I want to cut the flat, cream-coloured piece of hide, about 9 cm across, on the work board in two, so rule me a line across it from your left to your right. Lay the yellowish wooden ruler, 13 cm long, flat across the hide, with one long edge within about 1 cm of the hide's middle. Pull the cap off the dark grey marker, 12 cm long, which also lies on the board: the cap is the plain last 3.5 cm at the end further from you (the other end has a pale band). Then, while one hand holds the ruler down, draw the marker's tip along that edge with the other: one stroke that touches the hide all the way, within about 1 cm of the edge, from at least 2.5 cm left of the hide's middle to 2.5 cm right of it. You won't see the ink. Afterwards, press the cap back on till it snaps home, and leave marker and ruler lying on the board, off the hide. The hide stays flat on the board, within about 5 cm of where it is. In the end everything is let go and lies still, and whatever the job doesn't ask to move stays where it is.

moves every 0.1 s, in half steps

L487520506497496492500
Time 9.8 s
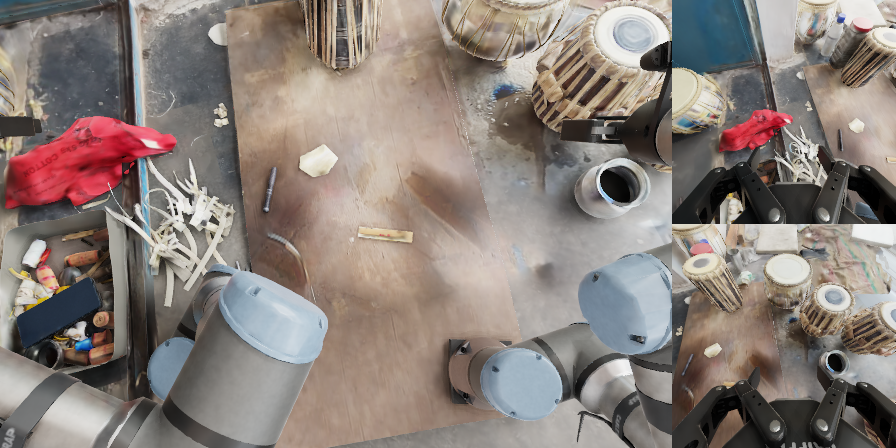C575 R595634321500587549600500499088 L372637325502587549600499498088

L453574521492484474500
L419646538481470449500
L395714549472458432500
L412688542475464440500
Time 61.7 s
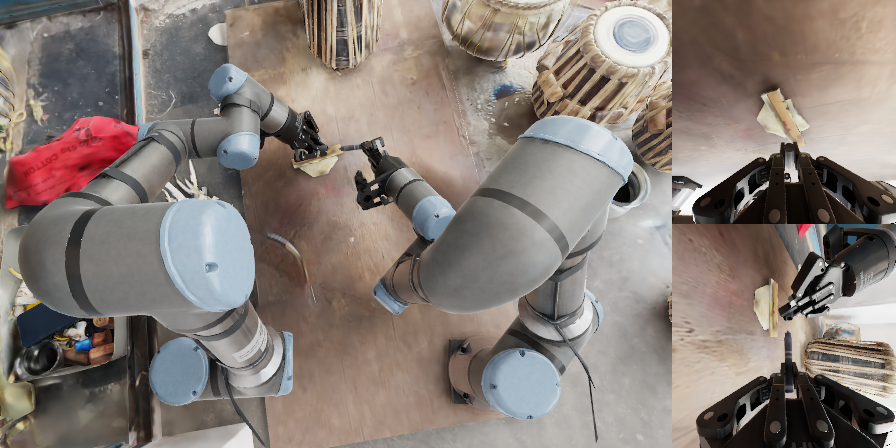C575 R514719356461554575479416550013 L488729357555584495506502600016

R504498502496506508490 L502494499
L500496500
L500496500
hold
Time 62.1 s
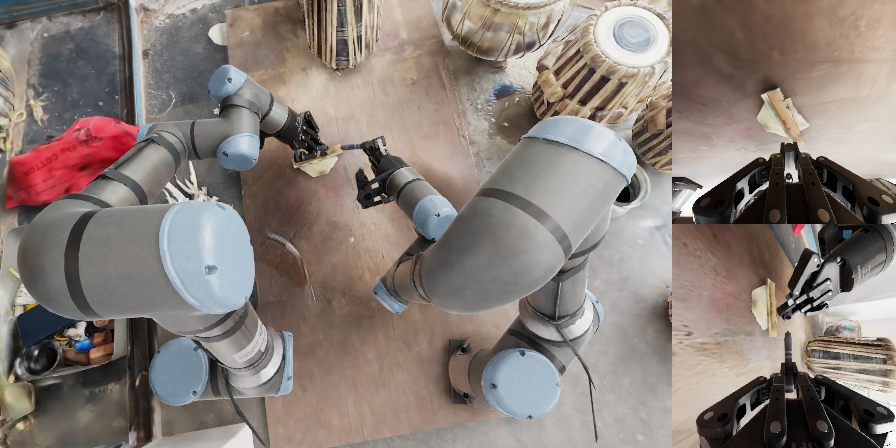C575 R514719356462554575482416552013 L488729357555583495507501600016

hold
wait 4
L509500499
L515500497499498498490
L524498496
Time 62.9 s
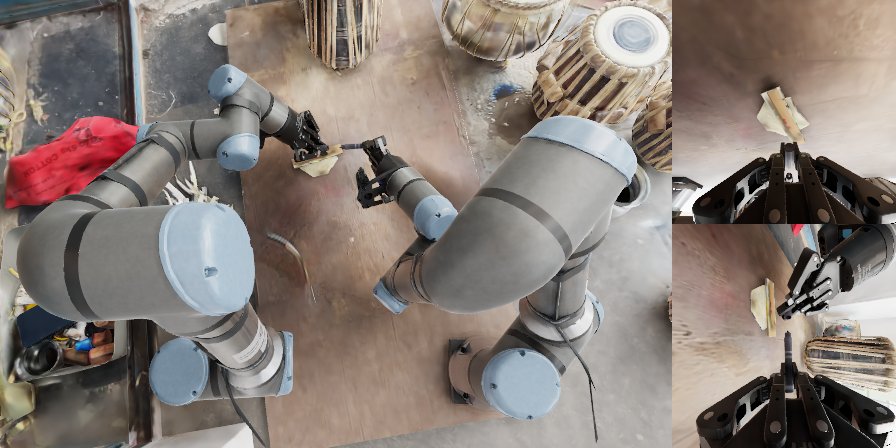C575 R514719357461554575482416551013 L489728357555583496507501600016

L529496496
L532496497
L530496498
L524498500
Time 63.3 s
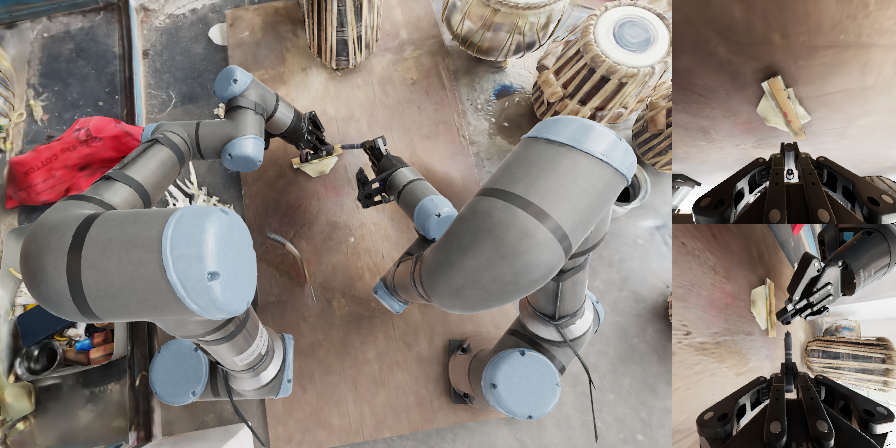C575 R514719357461554575482416551013 L492727357556583496506501600016

L523496501
L522498499
L520496501
L520498501
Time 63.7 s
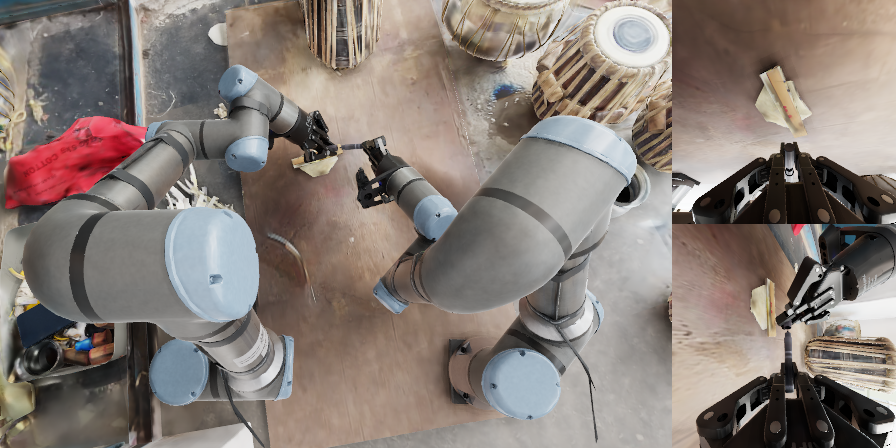C575 R514719357461554575482416552013 L494727356556583496506501600016

L520498501
L517498500
L517498500
L513498501
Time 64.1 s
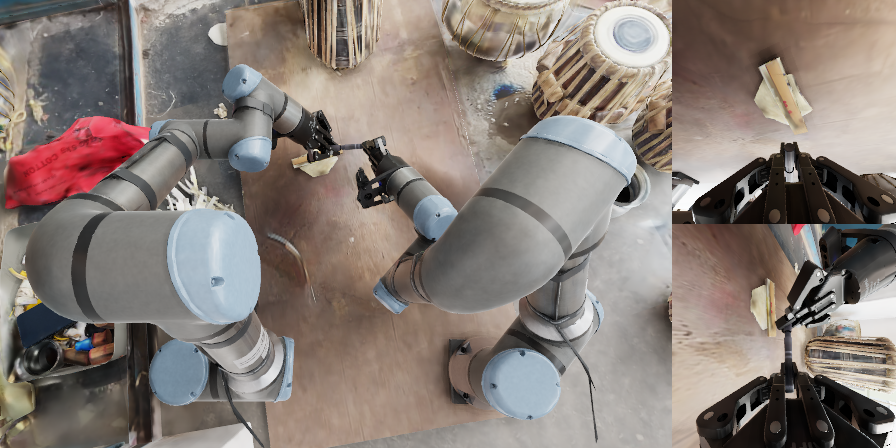C575 R514719357461554575482416552013 L496727356556583496506501600016

L513498501
L513498501
L513498501
L510498500
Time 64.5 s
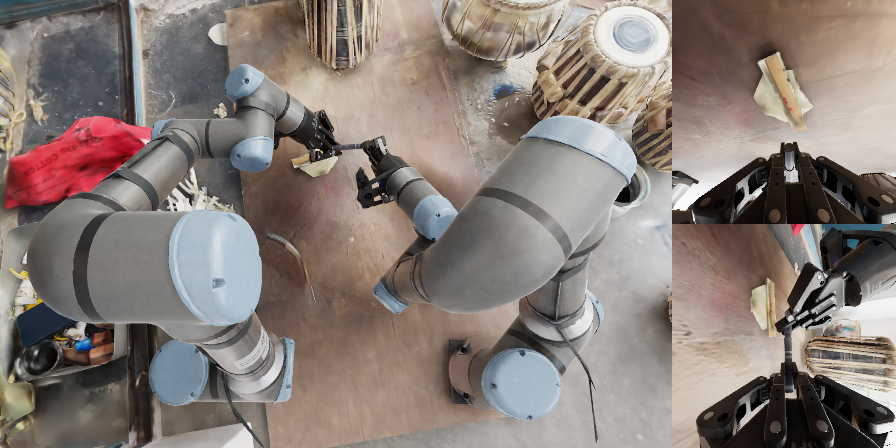C575 R514719357462554575482416552013 L497726356556583496506501600016

L510498500
L510500500
L510500500
L510500500
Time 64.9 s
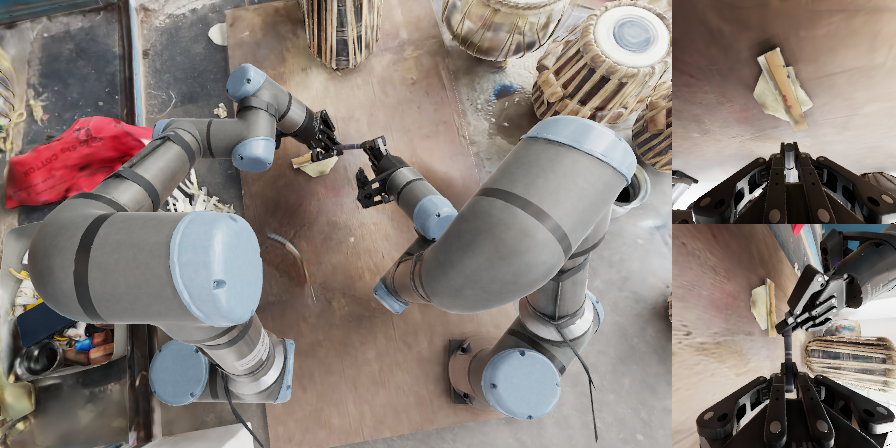C575 R514719357461554575482416552013 L498726356556583496506501600016

L510500500
L512498499
L513498501
L513498501
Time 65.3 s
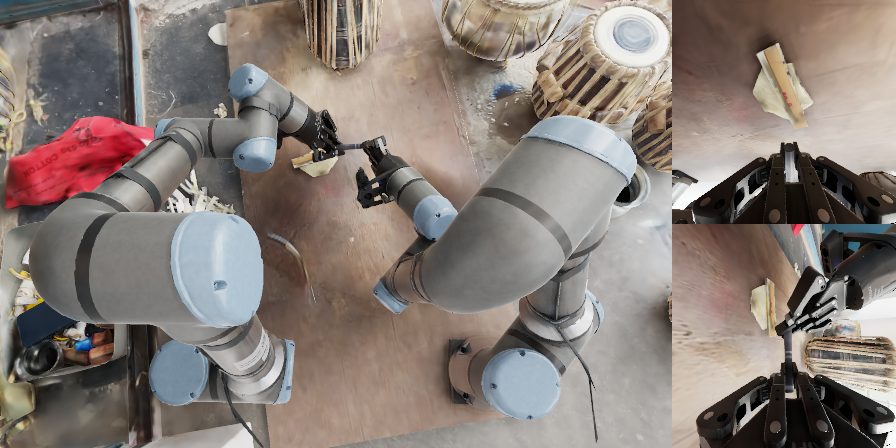C575 R514719357461554575482416552013 L499726356556583496506501600016

L510500500
L510500500
L507500500
L507500500
L507500500
R498500497 L506500498
R496500498 L506500498
R496500498 L506500498
R496500498 L506500498
R496500498 L506500498
R496500498 L506500498
R496500498 L506500498
R496500498 L506500498
R496500498 L506500498
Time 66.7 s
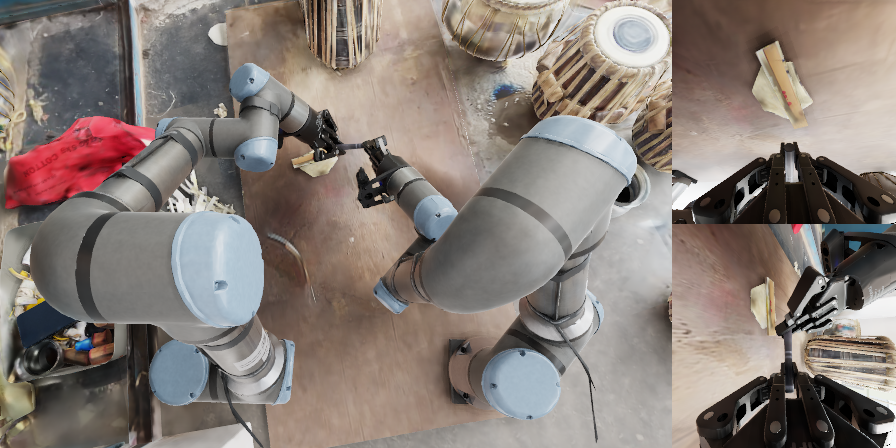C575 R515719357462554575483416552013 L500726357555583496506501600016

R498500497 L504500499500500500527
L504500499500500500527
L504500499500500500527
L504500499500500500527
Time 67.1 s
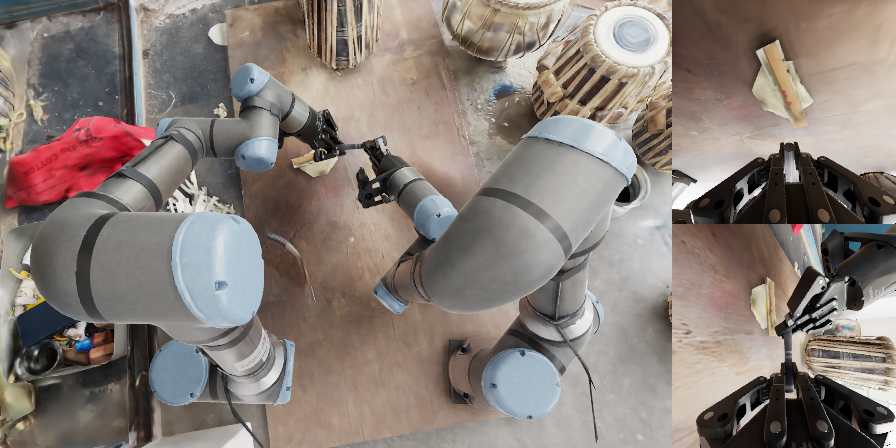C575 R515719357462554575482416552013 L500726356556583496506501600025

R510500498497500500490 L496500501500500500524
R525500497496502501490 L487500502500500503509
R535502495494502502490 L480502502
R540500494494502502490 L477502502
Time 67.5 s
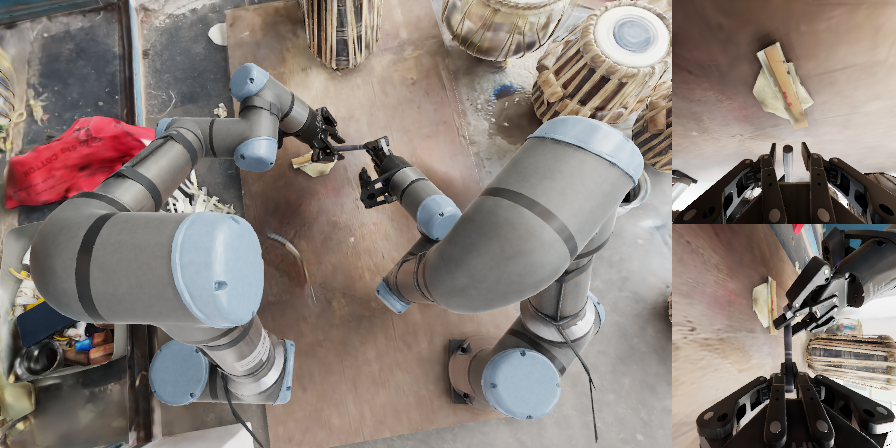C575 R517719356462555574483417553013 L499726356555583496506501600042

R540506487484508509490 L473504504500494510500
R537512479475514513490 L472506505497490517500
R527512479473514514490 L476506504495488518500
R519518472465518517490 L479508505495486523500
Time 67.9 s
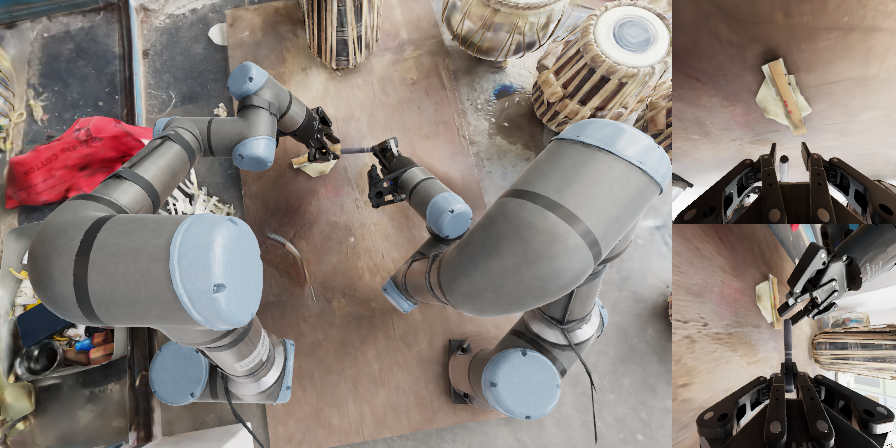C575 R521720354462560571488421560013 L496727357551586497502503600042

R513520469459520519490 L482508505494484526500
R506524464453524521490 L485510506495482531500
R504524461450526523490 L486512508494480533500
R501526460447528522490 L486512508495478535500
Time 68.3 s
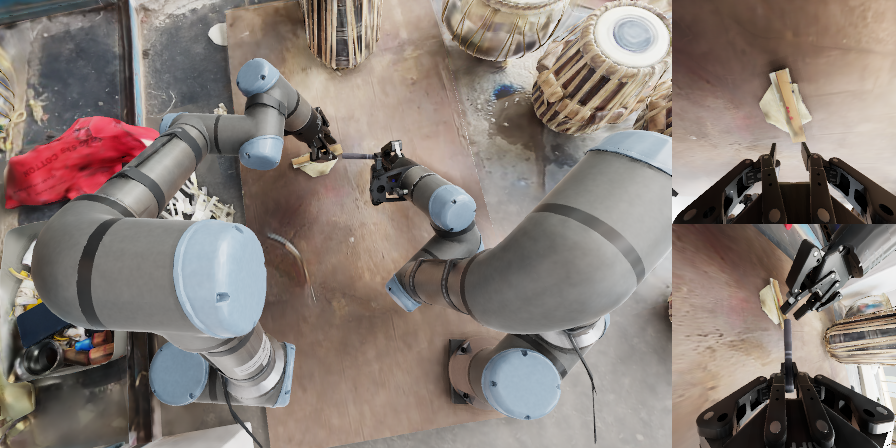C575 R522723350463569562500433574013 L494728357540591497495505600042

R500526458446528524490 L487512509494478536500
R498526460447528525490 L486512508494478536500
R498524460447528525490 L487514506494478536500
R498524460447528525490 L487514506493478535500
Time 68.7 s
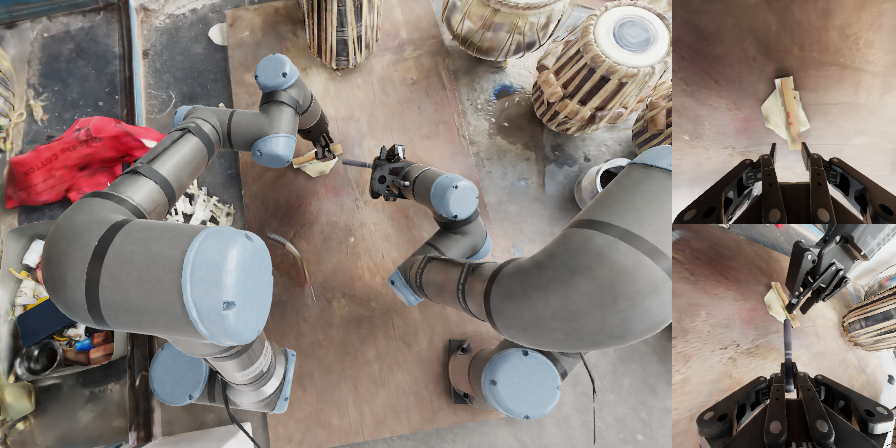C575 R522727345462578550516452586013 L492730358526596498485506599042

R500522461448528524490 L487514506493480535500
R498518470459522519490 L492512506495484528500
R499516471461520518490 L492514506494484526500
R499514474464518515490 L493514505495486523500
